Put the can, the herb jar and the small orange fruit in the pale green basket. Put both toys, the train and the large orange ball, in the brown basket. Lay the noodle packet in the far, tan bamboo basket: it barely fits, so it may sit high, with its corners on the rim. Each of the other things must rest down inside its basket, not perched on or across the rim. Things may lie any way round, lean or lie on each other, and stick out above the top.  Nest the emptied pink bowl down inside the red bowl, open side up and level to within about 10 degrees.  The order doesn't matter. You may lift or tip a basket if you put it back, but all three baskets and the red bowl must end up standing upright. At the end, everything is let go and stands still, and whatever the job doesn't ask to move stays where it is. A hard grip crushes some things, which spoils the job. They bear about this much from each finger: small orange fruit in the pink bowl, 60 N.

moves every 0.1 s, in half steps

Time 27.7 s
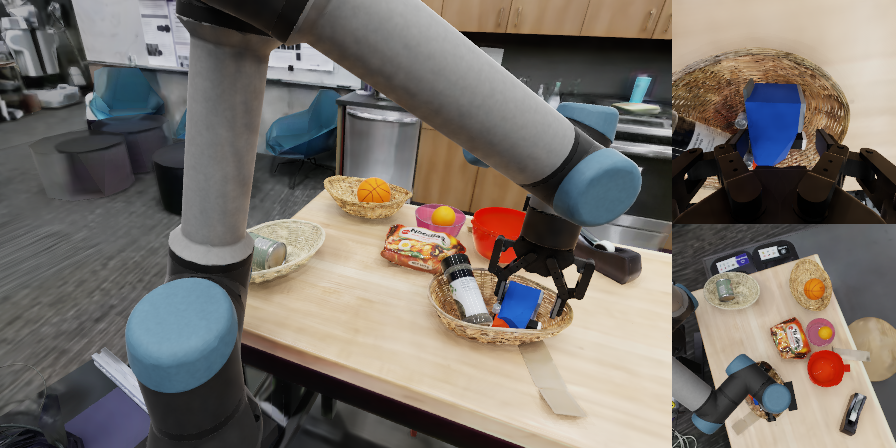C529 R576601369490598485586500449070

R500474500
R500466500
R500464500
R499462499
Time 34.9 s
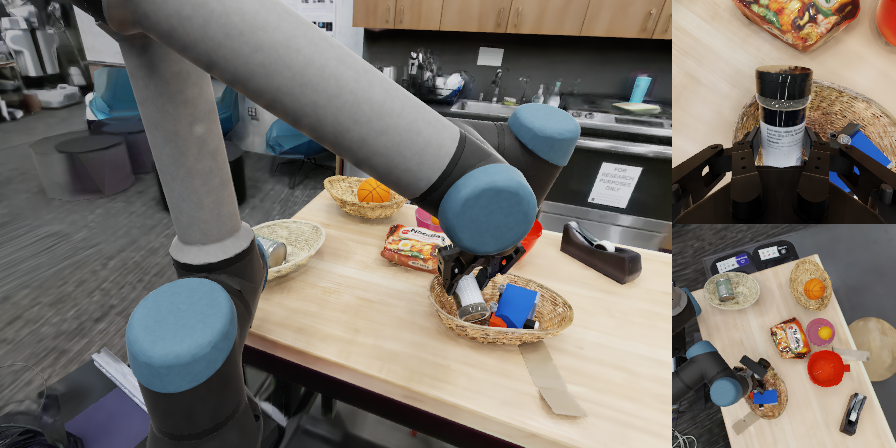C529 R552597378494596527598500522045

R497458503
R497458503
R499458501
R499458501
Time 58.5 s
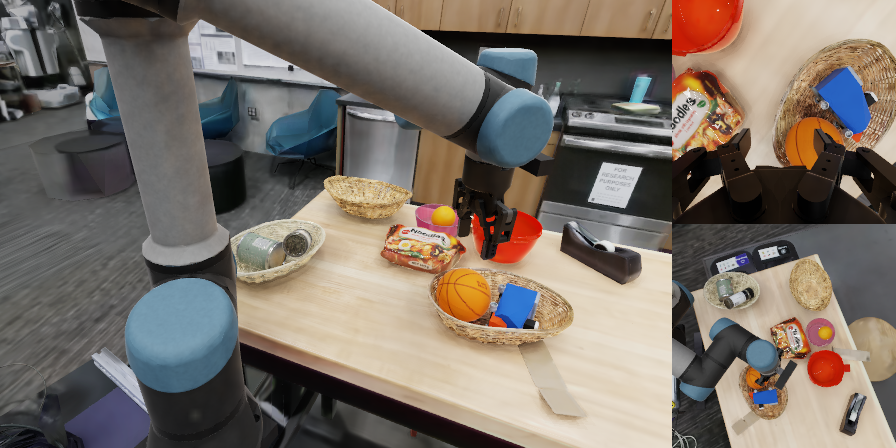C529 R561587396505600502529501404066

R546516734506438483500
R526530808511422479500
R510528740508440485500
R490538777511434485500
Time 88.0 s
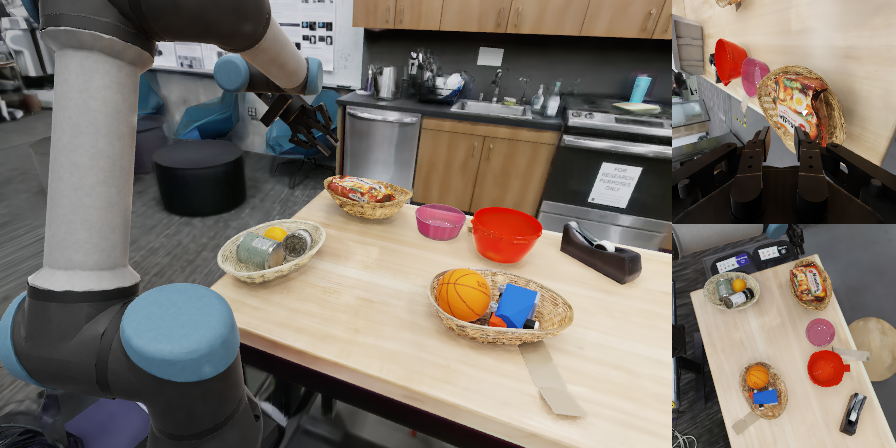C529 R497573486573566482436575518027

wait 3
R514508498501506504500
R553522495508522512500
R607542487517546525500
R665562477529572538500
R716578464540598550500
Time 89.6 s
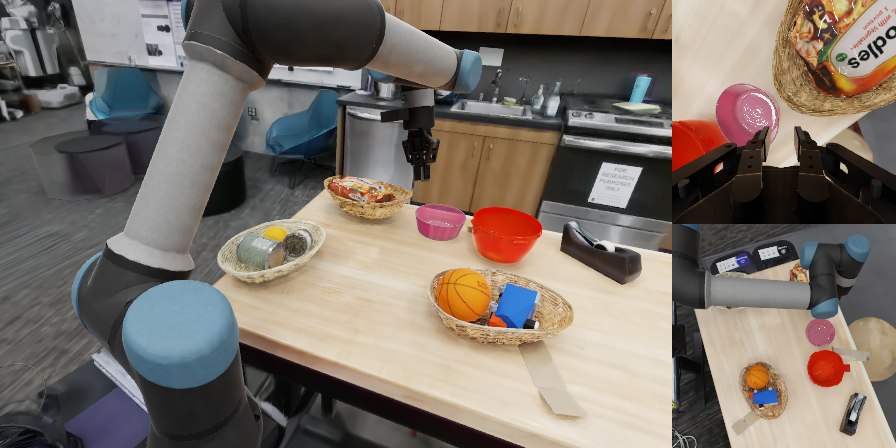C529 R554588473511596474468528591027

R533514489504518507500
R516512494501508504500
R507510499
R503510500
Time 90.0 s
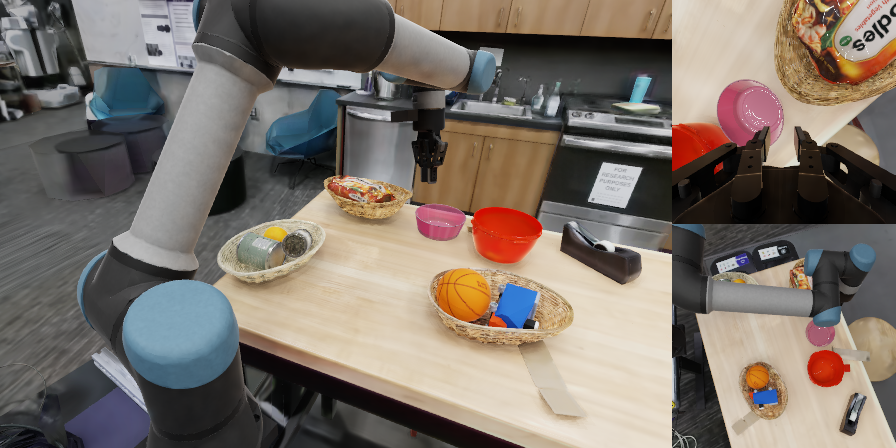C529 R557588472507597475472526593027

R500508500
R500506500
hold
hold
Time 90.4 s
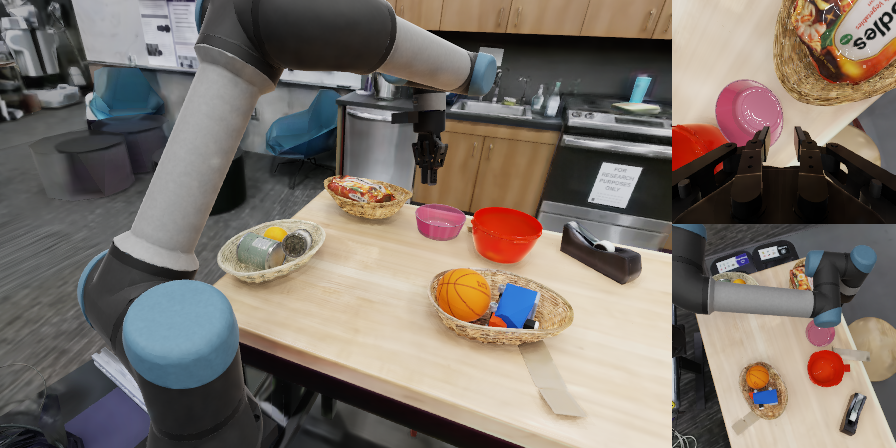C529 R557589472507597475473526593027

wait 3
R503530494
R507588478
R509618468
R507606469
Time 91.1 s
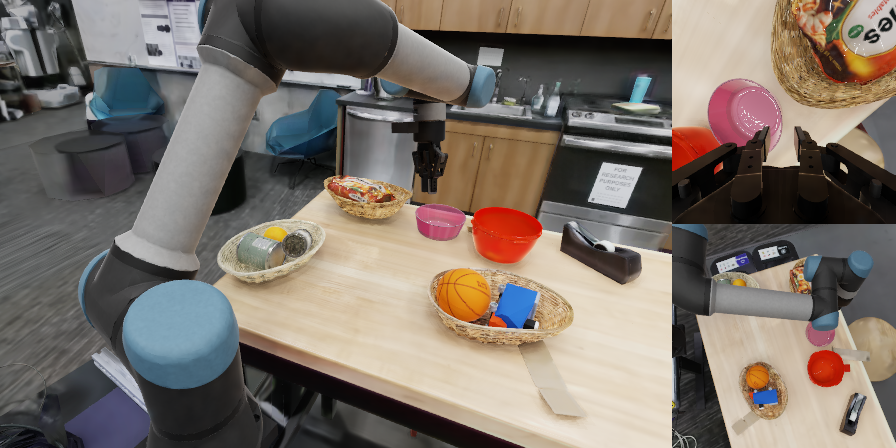C529 R558596470507597475473526593027

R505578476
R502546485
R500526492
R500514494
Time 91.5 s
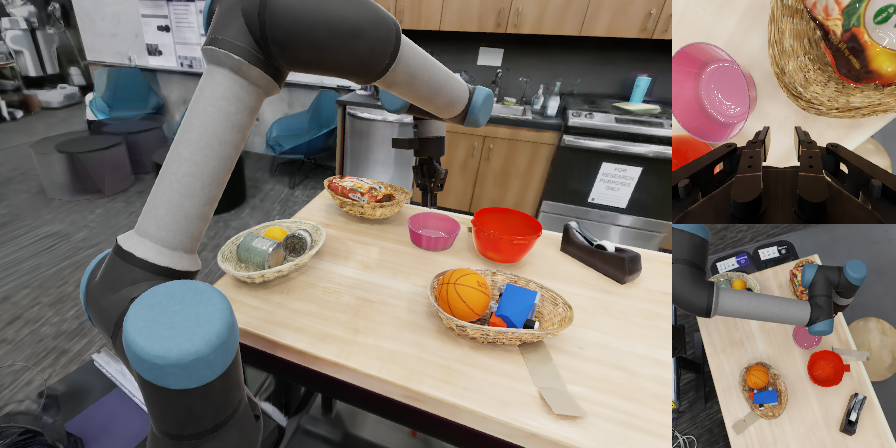C529 R558603468507597475473526593027

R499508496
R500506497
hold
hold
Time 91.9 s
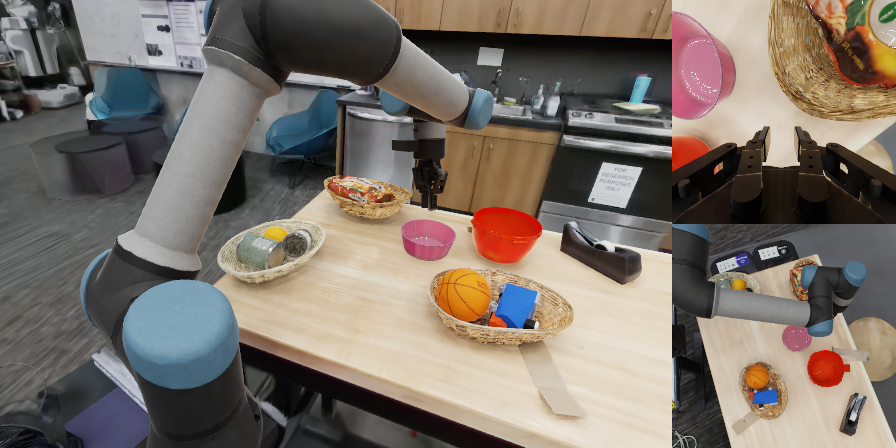C529 R558604468507597475472526593027

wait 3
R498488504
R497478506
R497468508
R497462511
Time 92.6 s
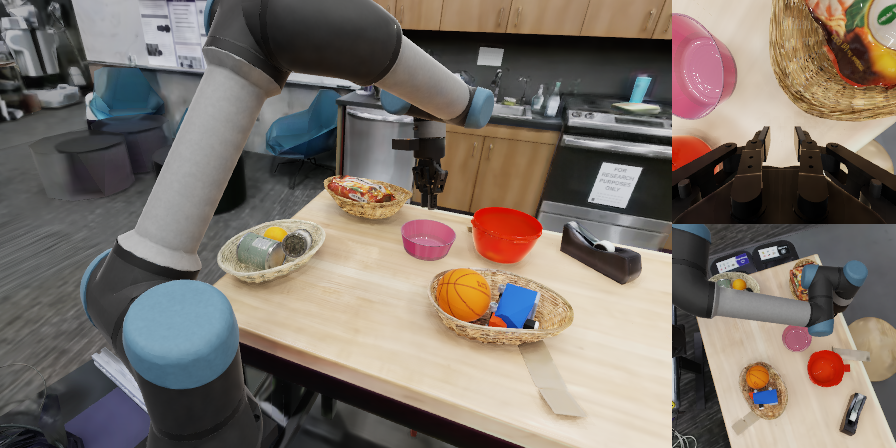C529 R558604468507597475472526592027

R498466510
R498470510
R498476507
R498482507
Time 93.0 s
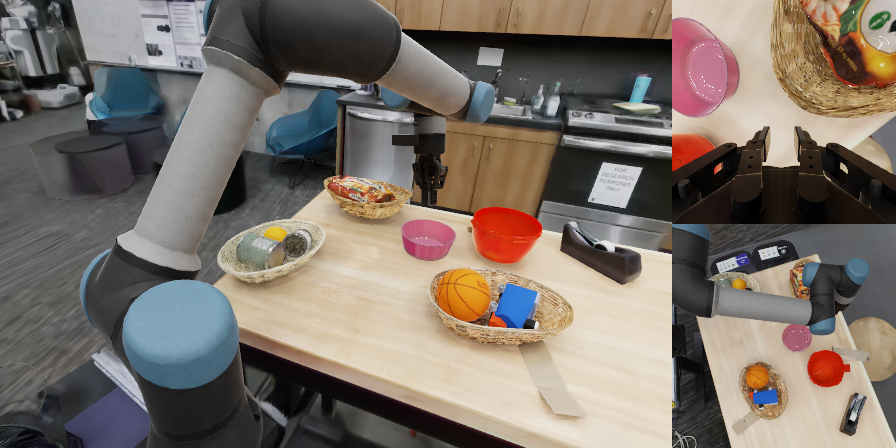C529 R558601468506596474472527592027

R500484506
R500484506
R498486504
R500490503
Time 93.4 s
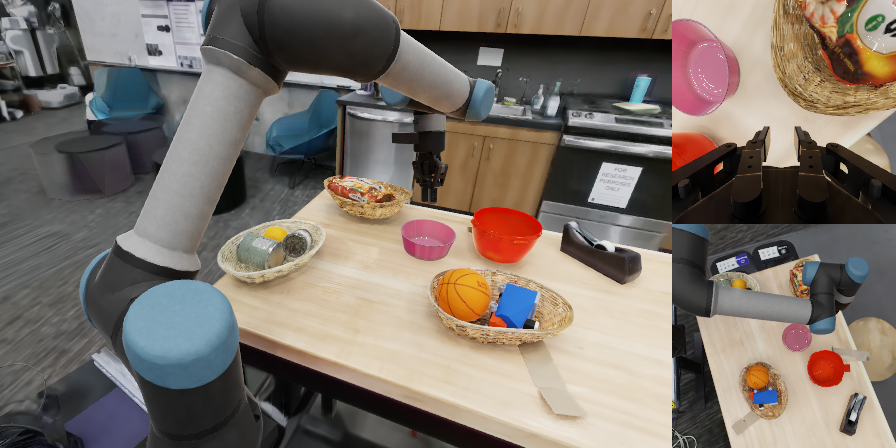C529 R558600469507597475472526592027

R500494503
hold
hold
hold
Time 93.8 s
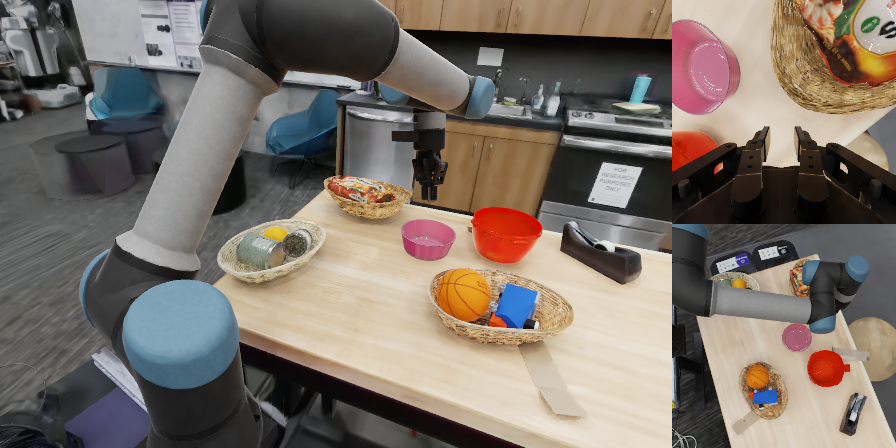C529 R558599469507597475473526593027

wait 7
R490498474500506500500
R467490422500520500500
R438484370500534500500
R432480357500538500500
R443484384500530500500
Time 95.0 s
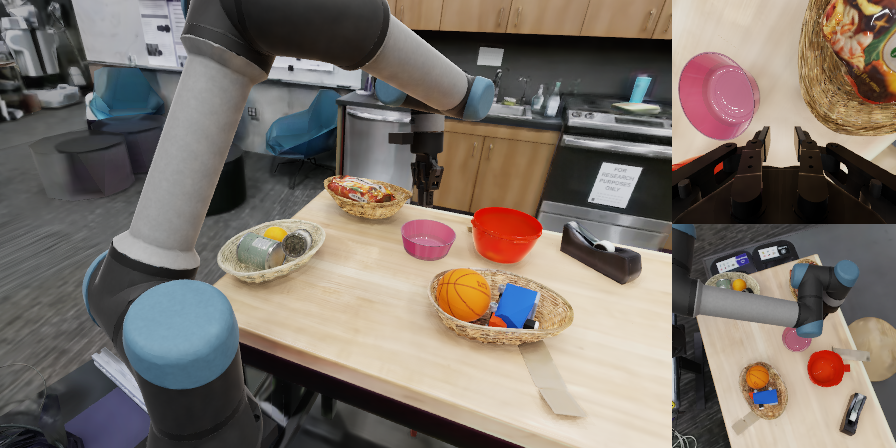C529 R552598457504597474482526595027

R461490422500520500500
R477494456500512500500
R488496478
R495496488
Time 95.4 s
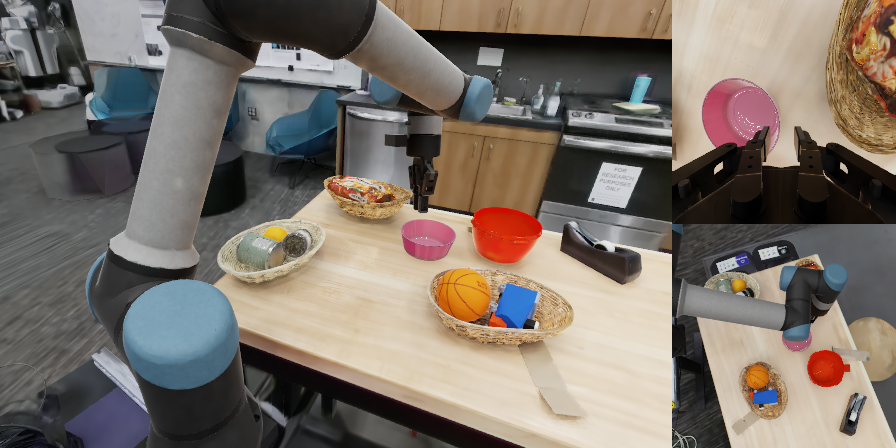C529 R549597450502597474489526596027

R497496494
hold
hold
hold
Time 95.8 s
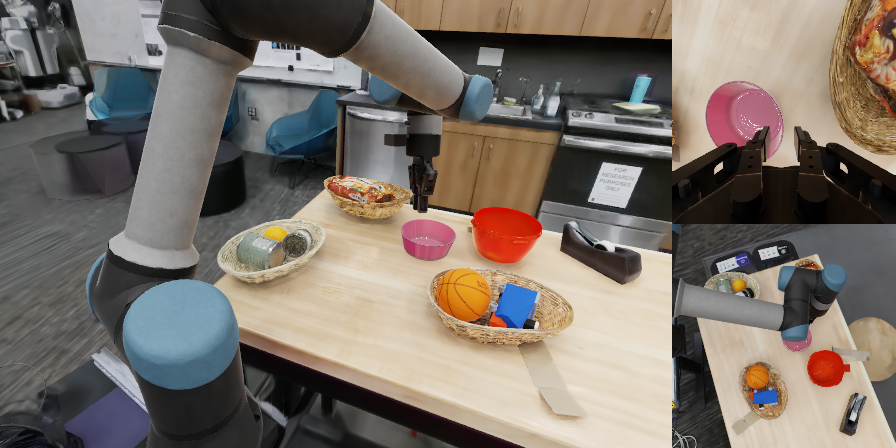C529 R548597449502597474490526596027

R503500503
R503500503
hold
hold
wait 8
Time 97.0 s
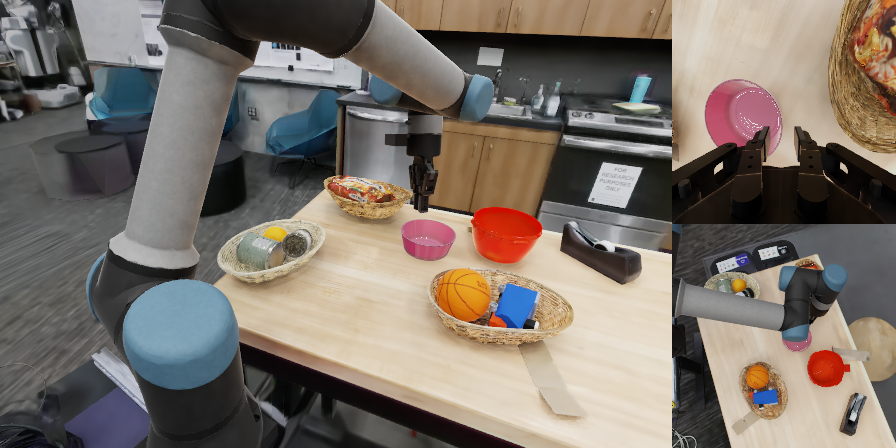C529 R549597450502597474489526596027

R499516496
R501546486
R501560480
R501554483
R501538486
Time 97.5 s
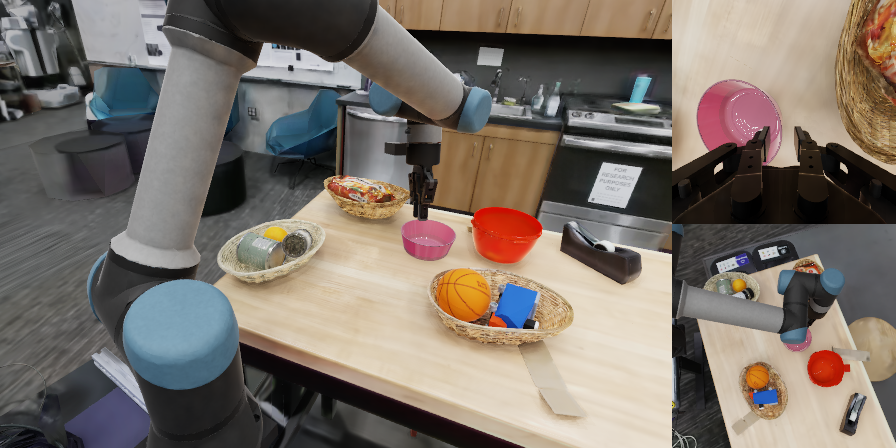C529 R549602448502597474489526596027

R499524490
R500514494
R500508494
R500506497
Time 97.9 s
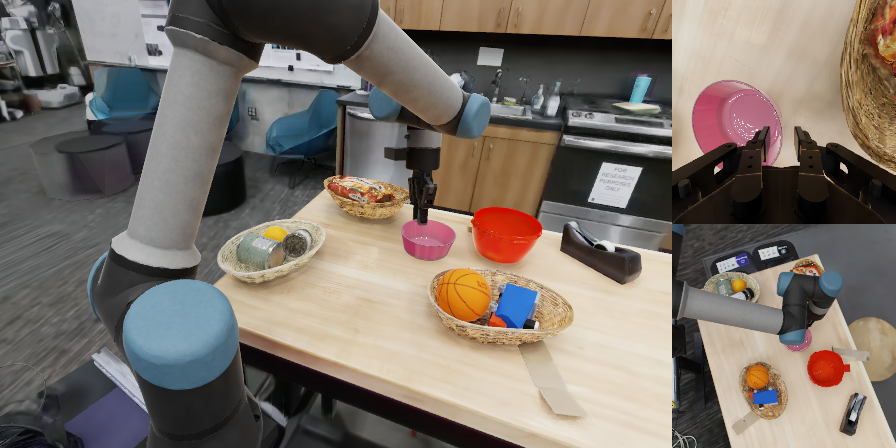C529 R549604448502597474489526596027

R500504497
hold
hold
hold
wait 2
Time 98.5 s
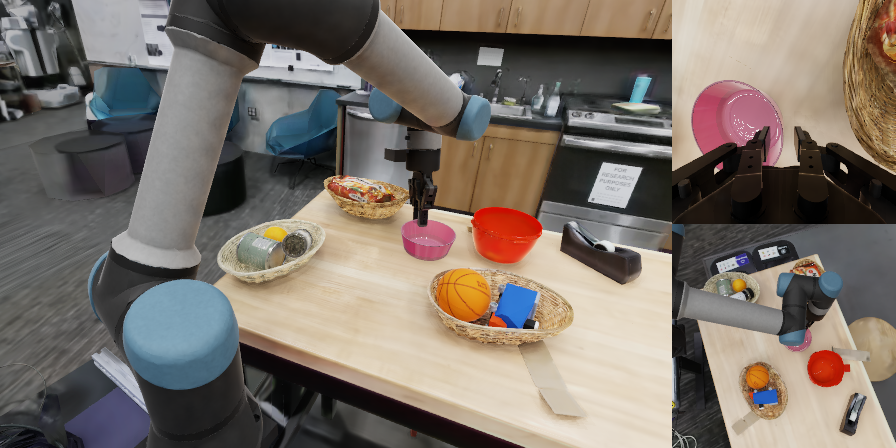C529 R549604447502597474489526596027

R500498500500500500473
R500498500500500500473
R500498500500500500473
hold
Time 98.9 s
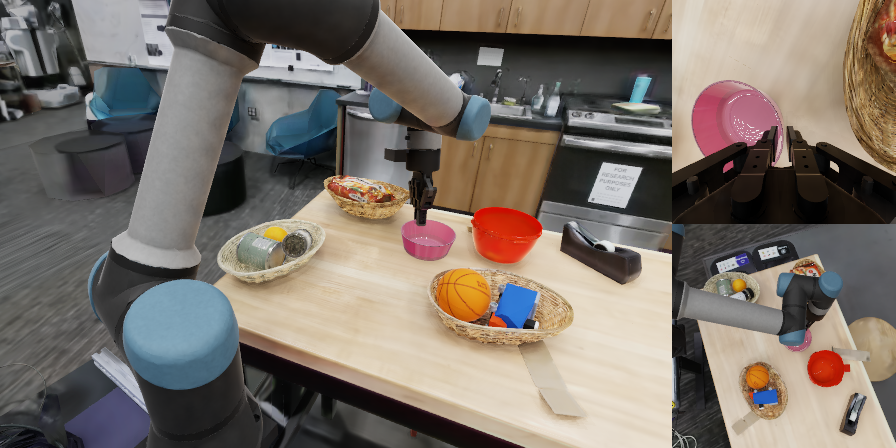C529 R549604447502597474489526596008

R500496500501500499488
hold
R500486500
R500474500
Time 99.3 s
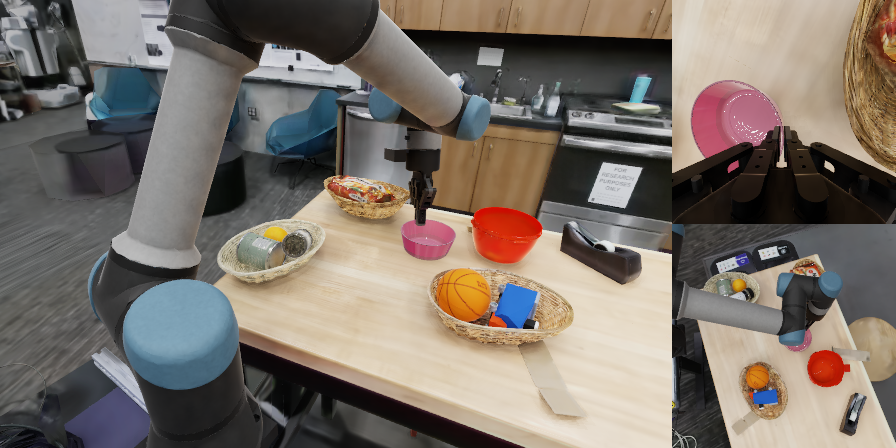C529 R549604447502597474489526596004

R500464500
R500458500
R501452501
R501450501
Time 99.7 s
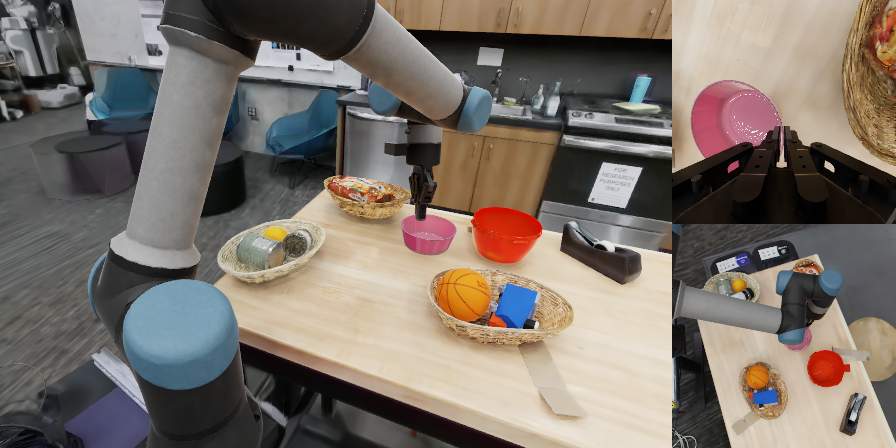C529 R548600447502597474489526596004

R503450503
R503448503
R503448503
R501448501
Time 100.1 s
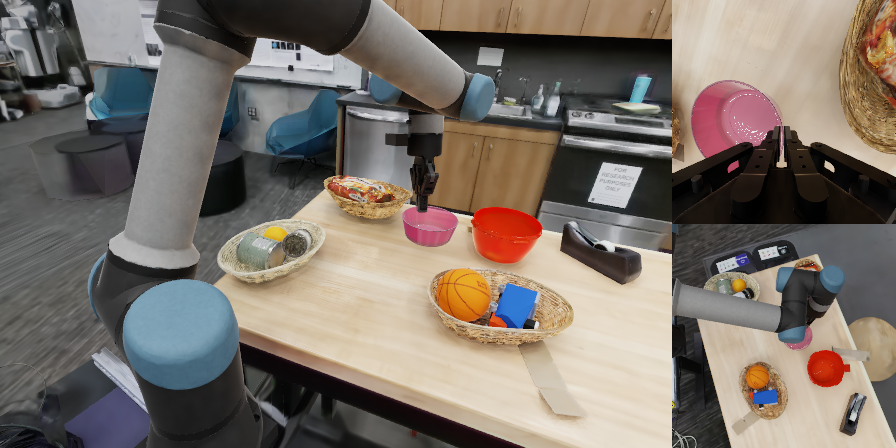C529 R549595447502597474489526596004

R501448501
R501448501
R501448501
R501448501
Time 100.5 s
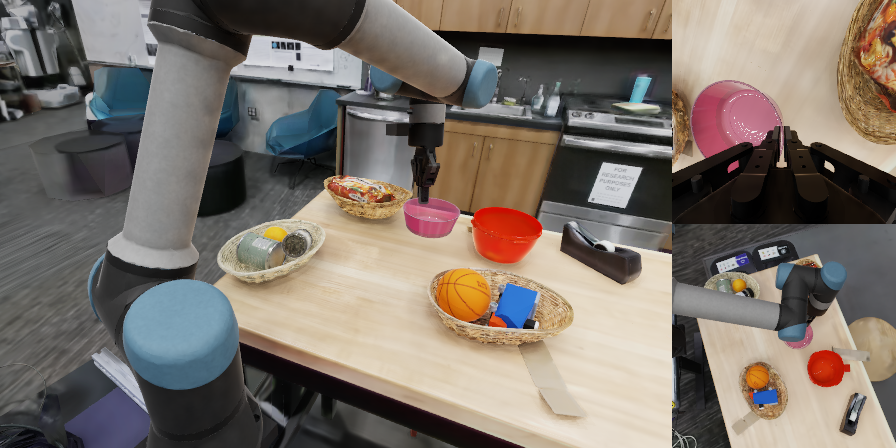C529 R549590447502597474489526596004

R503448503
R503448503
R503458503
R501468501
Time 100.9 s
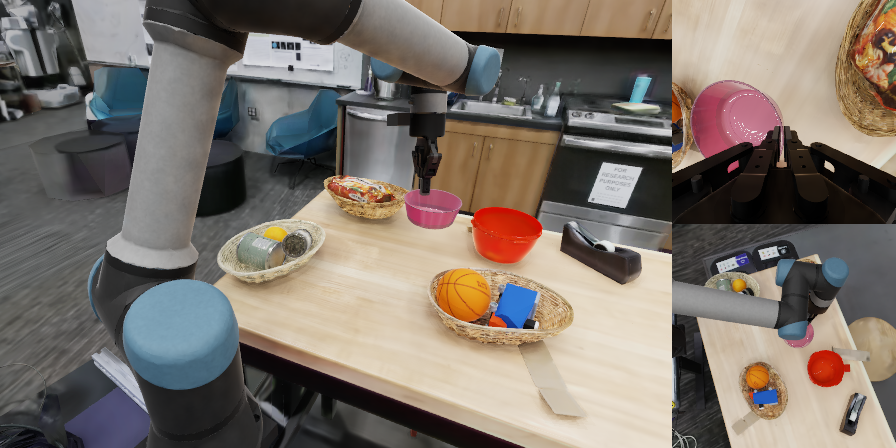C529 R549585447502597474489526596004

R501478501
R501486501
R501490501
R501490501
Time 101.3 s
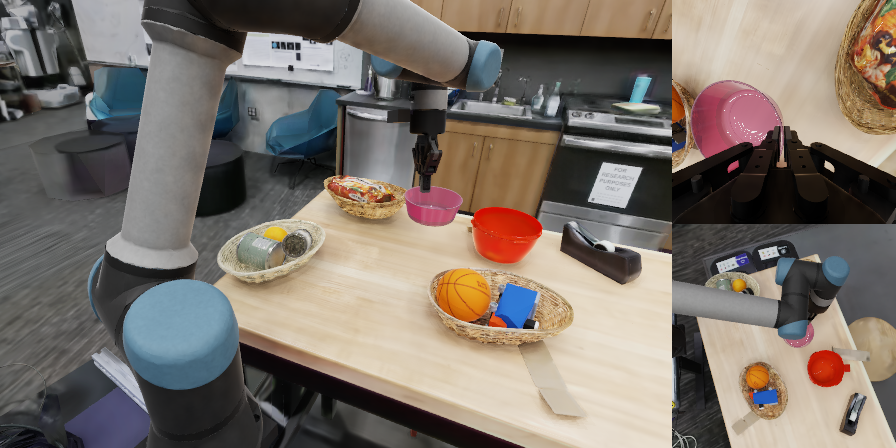C529 R549583447502597474489526596004

R501492501
R501494501
hold
hold
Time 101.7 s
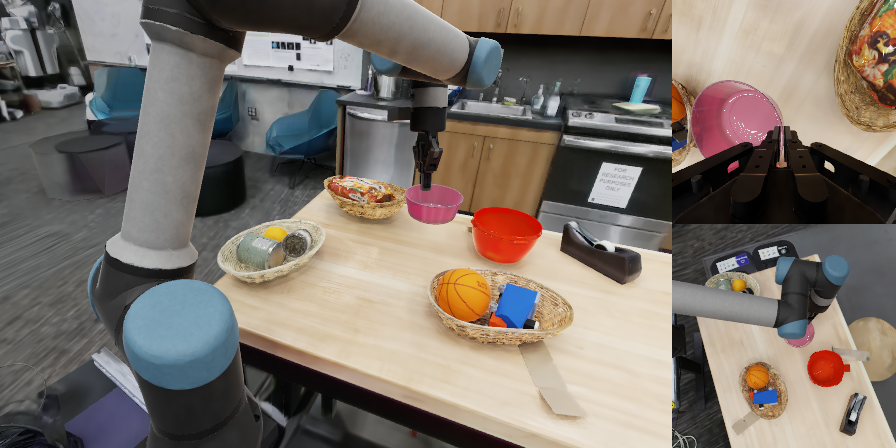C529 R549582447503597475490526596004

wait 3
R524498503503504500496
R589486508514514501496
R671470510528526501496
R746458500541538503496
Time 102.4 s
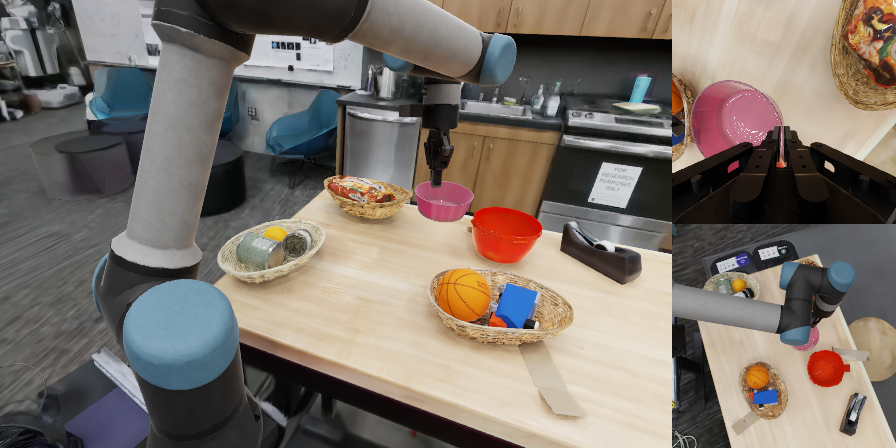C529 R558580448502598480495520598004

R714464497535532503496
R727462482538534500496
R689468476531526499496
R638480480523520498496
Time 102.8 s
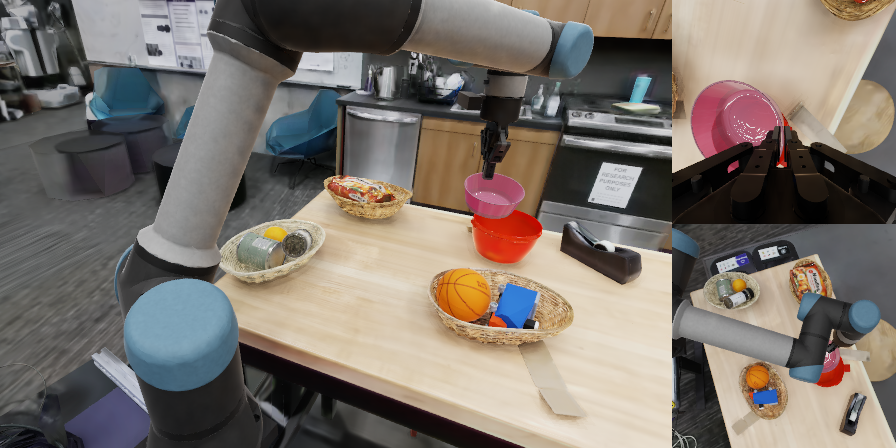C529 R585574447500600496508504600004

R590490486513512499496
R549498491506506500496
R524504497
R511508498
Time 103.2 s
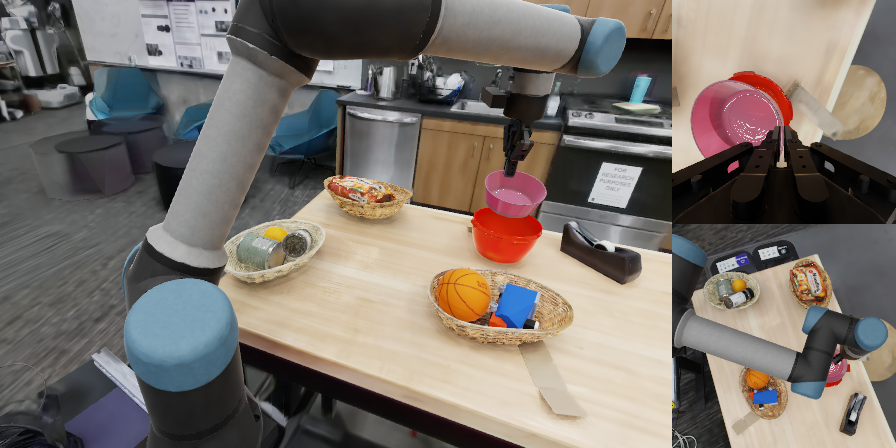C529 R593573446500600500512500599004

R506508500
R503508500
R500508500
R499504501
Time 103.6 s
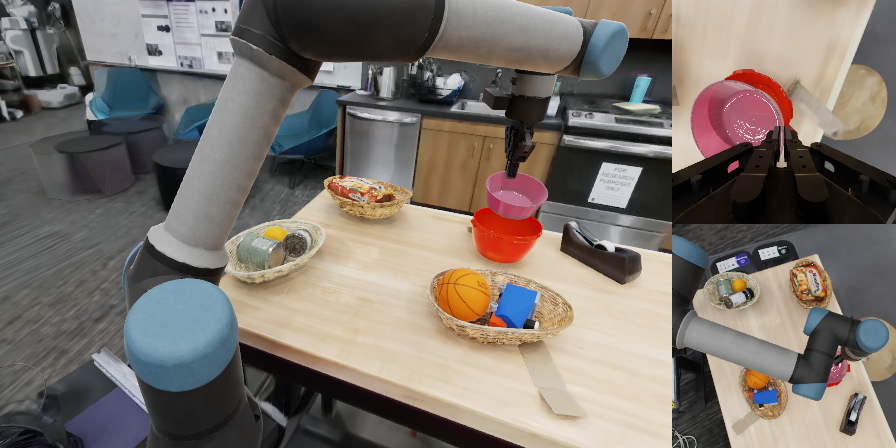C529 R593574446500600500512500599004

R497502500
hold
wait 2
R503538503501504499496
R507610505501512499496
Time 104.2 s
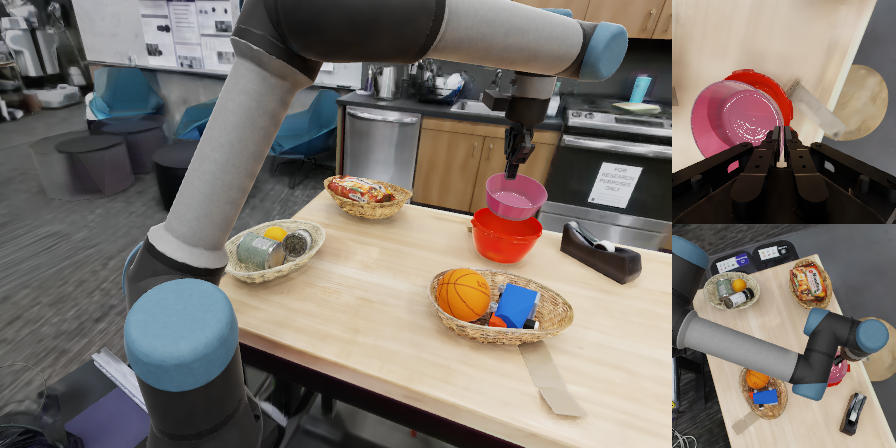C529 R594575446500600500513500599004

R508646506501516499496
R507630505500514500496
R503594503500510500496
R501556501
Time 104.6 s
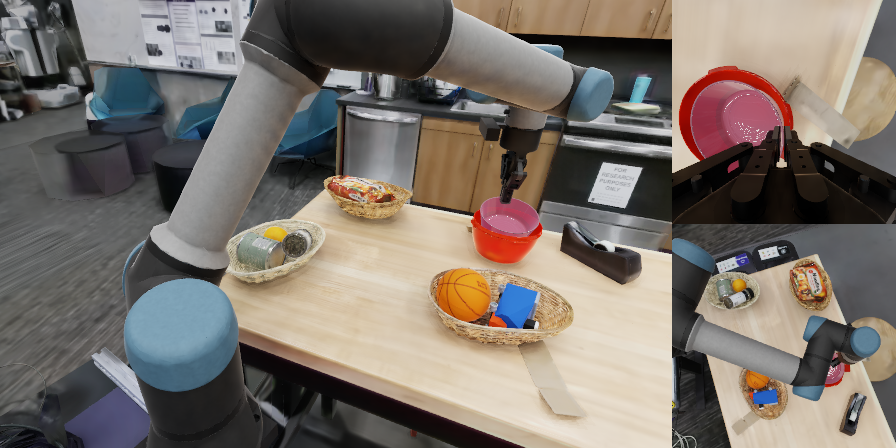C529 R594590446500600500518500598004

R500528500
R500516500
R500508500
R500506500
